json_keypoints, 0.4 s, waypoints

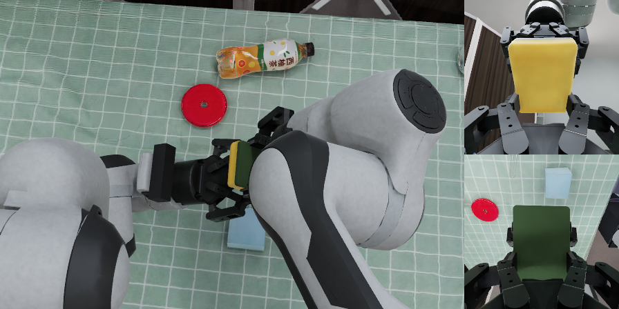R 422 18 311, -2 47 -88, -100 -3 1, 55. L 422 3 267, 5 -84 53, -100 -4 3, 55. Camera 217 26 1088, 27 3 -96, 11 -99 0
{"right": {"points": [424.3, -37.6, 417.0, 459.3, 19.3, 310.5, 384.2, 17.2, 311.2]}, "left": {"points": [415.9, 104.7, 203.5, 384.0, 1.8, 268.6, 459.3, 4.8, 266.4]}}

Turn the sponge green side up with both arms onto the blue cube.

{"right": {"points": [434.5, -34.8, 418.6, 450.0, 17.6, 310.4, 414.6, 16.3, 310.4]}, "left": {"points": [430.1, 98.0, 201.8, 415.9, -1.8, 269.2, 451.0, -0.7, 269.1]}}
